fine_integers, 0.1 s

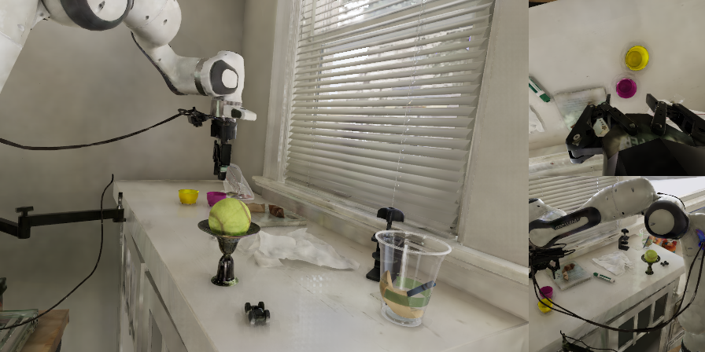R 489 432 87, -2 1 -100, -1 100 1, 80. Camera 317 -591 241, 29 95 -13, 96 -28 9
48861,43170,8715,144,-31219,-190,7967

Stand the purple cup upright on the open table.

48538,43470,8609,-233,-31399,87,7989
